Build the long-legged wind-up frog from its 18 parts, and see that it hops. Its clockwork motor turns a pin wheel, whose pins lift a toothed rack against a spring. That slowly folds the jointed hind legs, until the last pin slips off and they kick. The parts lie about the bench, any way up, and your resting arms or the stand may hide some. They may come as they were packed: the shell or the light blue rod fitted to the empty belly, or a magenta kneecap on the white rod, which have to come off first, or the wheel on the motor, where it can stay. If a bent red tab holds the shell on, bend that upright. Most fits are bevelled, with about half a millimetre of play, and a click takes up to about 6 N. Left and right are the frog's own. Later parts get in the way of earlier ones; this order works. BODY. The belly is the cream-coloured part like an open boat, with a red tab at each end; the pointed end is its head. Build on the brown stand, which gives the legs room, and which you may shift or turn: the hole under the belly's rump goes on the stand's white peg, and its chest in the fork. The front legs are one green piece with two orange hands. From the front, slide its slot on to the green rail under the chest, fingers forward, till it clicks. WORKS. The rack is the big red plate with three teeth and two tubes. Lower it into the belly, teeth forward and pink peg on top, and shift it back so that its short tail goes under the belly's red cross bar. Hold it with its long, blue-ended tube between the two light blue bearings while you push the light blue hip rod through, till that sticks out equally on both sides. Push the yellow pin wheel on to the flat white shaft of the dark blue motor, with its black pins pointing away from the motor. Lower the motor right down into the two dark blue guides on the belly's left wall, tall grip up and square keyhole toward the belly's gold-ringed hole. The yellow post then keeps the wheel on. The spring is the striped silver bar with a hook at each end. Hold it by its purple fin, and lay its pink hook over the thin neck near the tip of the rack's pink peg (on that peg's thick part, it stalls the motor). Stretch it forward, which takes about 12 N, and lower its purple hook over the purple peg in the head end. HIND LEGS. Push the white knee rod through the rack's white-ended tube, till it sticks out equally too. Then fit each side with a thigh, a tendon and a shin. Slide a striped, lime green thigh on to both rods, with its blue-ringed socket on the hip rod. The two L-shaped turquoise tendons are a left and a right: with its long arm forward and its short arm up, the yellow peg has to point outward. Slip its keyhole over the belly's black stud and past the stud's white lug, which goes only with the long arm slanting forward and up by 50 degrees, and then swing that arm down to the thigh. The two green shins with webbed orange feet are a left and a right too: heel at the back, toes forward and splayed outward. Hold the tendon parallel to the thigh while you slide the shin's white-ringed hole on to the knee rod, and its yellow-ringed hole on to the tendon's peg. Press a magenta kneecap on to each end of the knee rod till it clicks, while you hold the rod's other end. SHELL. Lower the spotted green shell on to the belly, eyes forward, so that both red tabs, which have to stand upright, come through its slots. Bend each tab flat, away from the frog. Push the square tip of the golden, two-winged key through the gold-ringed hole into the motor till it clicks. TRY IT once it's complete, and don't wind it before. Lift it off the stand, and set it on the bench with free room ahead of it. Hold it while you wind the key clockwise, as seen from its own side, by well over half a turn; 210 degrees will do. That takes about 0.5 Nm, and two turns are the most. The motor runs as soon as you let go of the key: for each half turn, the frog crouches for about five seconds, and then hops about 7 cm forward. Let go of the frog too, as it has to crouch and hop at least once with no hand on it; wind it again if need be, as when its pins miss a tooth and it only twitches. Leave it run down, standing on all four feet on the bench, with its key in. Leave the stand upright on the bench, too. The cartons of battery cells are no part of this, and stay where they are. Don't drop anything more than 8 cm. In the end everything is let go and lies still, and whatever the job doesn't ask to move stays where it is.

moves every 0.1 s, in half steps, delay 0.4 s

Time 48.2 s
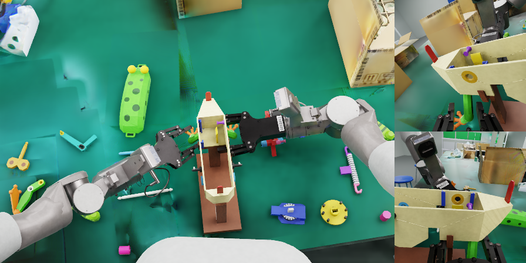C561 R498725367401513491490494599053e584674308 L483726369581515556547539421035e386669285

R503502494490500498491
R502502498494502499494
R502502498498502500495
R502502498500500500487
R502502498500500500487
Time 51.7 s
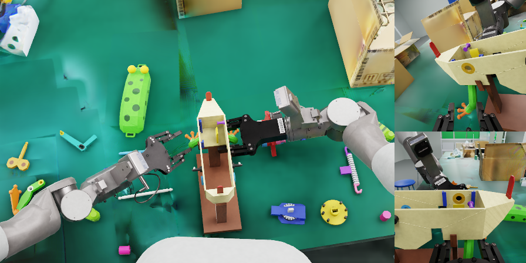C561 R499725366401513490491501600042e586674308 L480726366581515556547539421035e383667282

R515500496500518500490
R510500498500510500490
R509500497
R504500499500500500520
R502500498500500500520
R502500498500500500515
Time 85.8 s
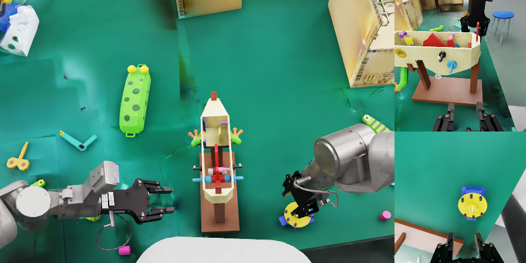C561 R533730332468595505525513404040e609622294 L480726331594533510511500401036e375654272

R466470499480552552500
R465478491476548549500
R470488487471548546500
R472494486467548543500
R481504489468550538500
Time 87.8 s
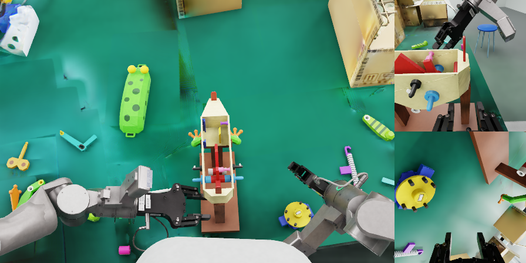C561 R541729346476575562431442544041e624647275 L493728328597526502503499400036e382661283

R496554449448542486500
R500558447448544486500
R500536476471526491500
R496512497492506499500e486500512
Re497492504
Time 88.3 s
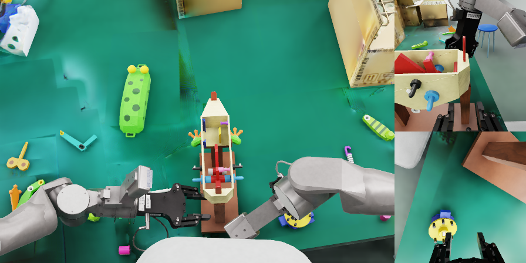C561 R532737332502598521451483586041e607649301 L493728328597526502503499400036e382661283

R501500506
R499500504
hold
hold
hold
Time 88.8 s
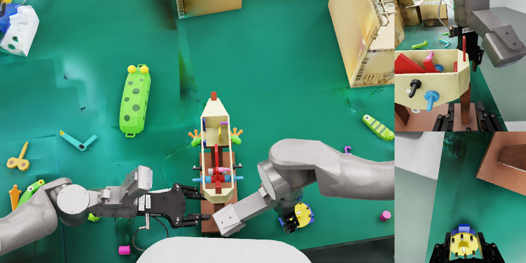C561 R532743326508600501464502593041e601652306 L493728328597526502503499400036e382661283

R504520503502500500495 L516502500
R508542503502500500495 L534506501
R509548495498500500490 L539508498500502500491
R507542495498500500493 L535510497500502500491
R503524496e493500505 L518508499500500502493
R503510496e495494505 L506504499
R502498502500500498478 L500502500500500500480
R500498502500500500478 L500500500500500500480
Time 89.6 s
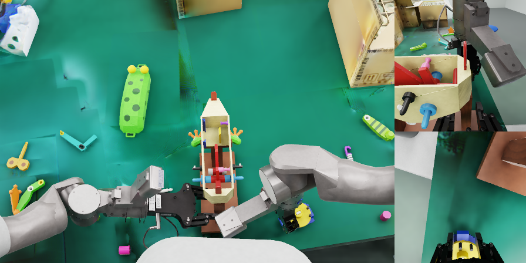C561 R533749328508600503464500593033e601654306 L499729329597525502502500400031e384663285

R500500500500500500487 L500500500500500500488
R500500500500500500490 L500500500500500500491
R502500500500500500490 L500500500500500500491
R502500500500500500490 L500500500500500500491
hold
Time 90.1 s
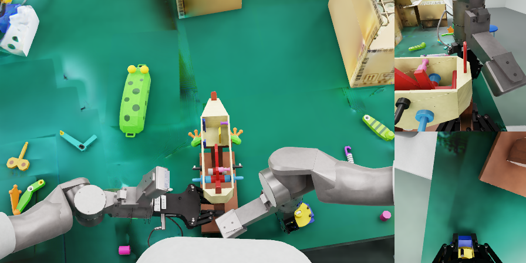C561 R533751327508600502464501593019e600654306 L501729329597525502502499400017e385664287

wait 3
R500472500
R500444500
R498418512500502512490
R499406520499504522490
R505398533497508534490e563454443
R504394539494508542490e565460433
R498392552495512546490
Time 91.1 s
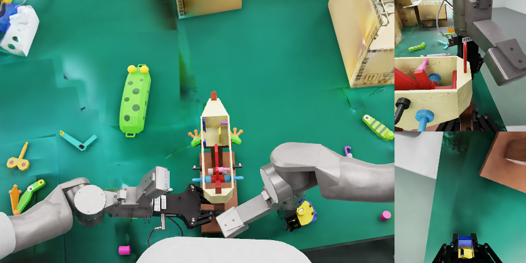C561 R534745327507600501464501593019e602651305 L501729329597525502502499400017e385664287

R487396555494514552490
R475404555491514555490
R467410558489514557490
R457416558489514559490
R452420559489514559490e497506504
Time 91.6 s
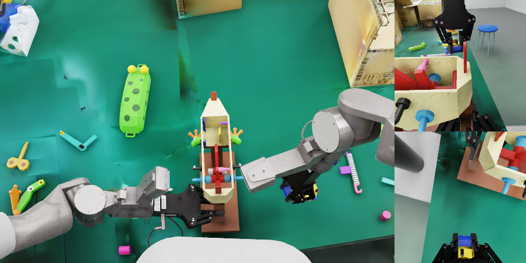C561 R531717335467594494471496596019e616644292 L501729329597525502502499400017e385664287

R445428556489512559490e490510515
R439434557489512557490
R427448553487512557490
R419460552487510557490
R408480546488508553490
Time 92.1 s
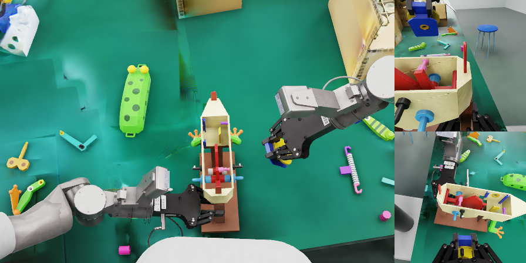C561 R519694349422562492485493599020e617647289 L501729329597525502502499400017e385664287

R402492544488508549490
R427520527491506533490
R457544514495504517490
R485532508497502508490
R494512501
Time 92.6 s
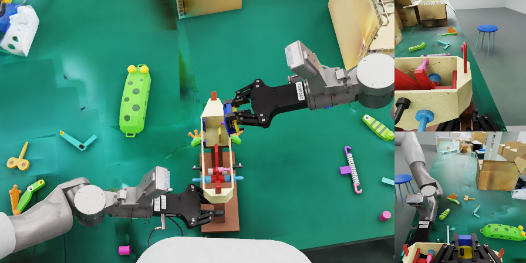C561 R500684361402521496495497600020e610655297 L501729329597525502502499400017e385664287

hold
hold
hold
R498506500502498502490
R496514499506498503490
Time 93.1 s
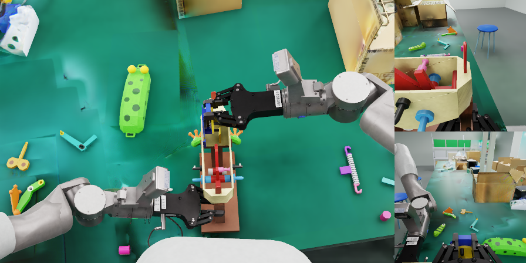C561 R493689364400509498498500600020e603662301 L501729329597525502502499400017e385664287

R498514500
R500506500
hold
hold
hold
R500504500
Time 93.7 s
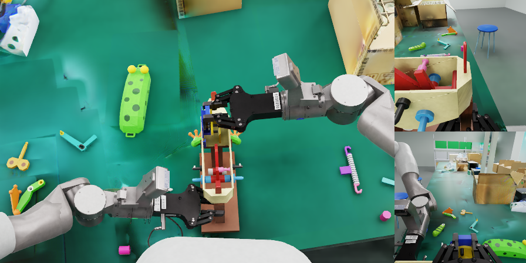C561 R493691364400508497497498600020e602664302 L501729329597526502502499400017e385664287

R498506500
R498508500
R500508500
R500508500498500498490
R500506498
R498506498
R498508498
R498508500
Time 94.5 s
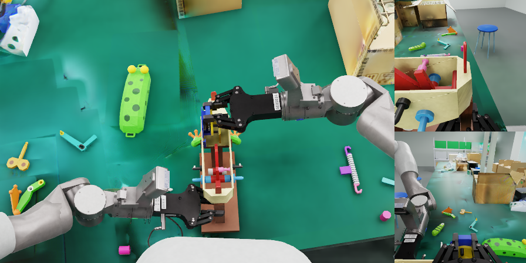C561 R493692364400508497497498600020e602664302 L501729329597525502502499400017e385664287

R500508500
R500508500
R500508498
R500508498
R500508500
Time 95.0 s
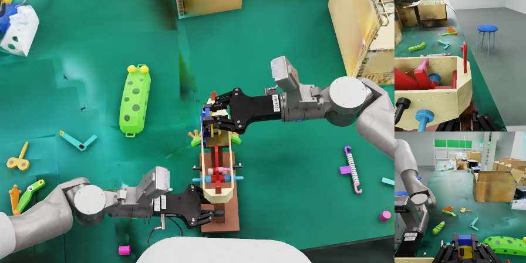C561 R492693364400508497497498600020e602664302 L501729329597526502502499400017e385664287

R500510500
R500510500
R500510500
R500506498
hold
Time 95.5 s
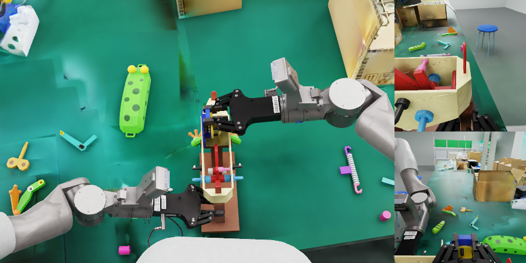C561 R492694364400508497497498600020e602665302 L501729329597526502502499400017e385664287

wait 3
R500512500
R500522500
R498530500
R498528498
R498526498
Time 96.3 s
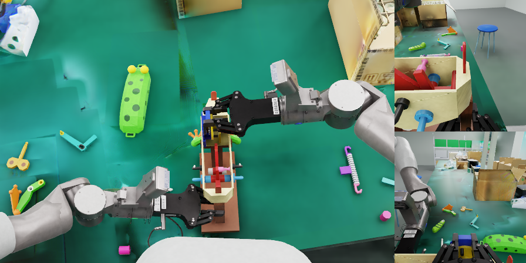C561 R492696364400508497497498600020e601666302 L501729329597526502502499400017e385664287

R500524500
R500518500
R500514500
R500508500
R500504500
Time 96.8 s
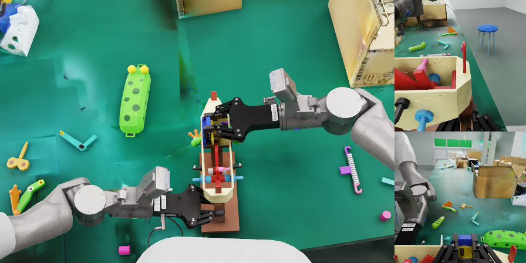C561 R492702364400508497497498600020e599668302 L501729329597526502502499400017e385664287

hold
hold
hold
hold
hold
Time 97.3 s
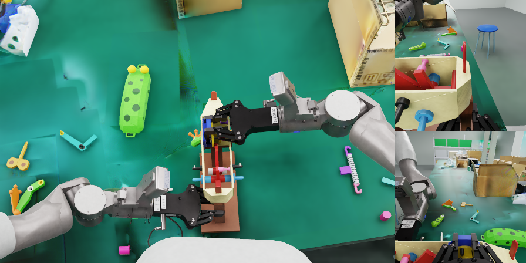C561 R492704364400508497497498600020e599669302 L501729329597526502502499400017e385664287

hold
R498500500500500500514
R500500500500500500511
R500500500500500500507
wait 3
R522488499
R544474501
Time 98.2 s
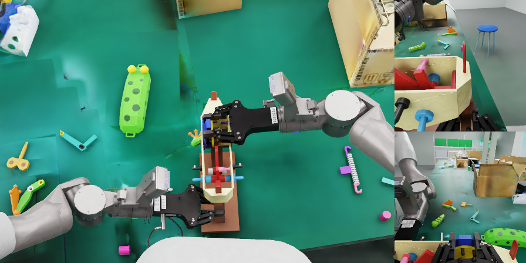C561 R492704364400508497497498600029e599668302 L501729329597526502502499400017e385664287

R566476504501502492500
R572484503502502484500
R583516497504500464500
R590546494504500448500
R592550494503500442505
R592548494503498444505
R590548494505498444506
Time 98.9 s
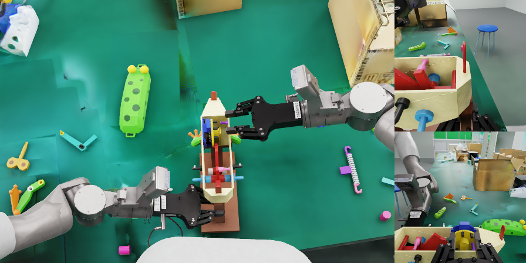C561 R506703363402519497497499600029e606663298 L501729329597526502502499400017e385664287

R590552494505498442500
R588550491505498444505
R588548491505498444500
R589550489503498444500
R589550489503498444500
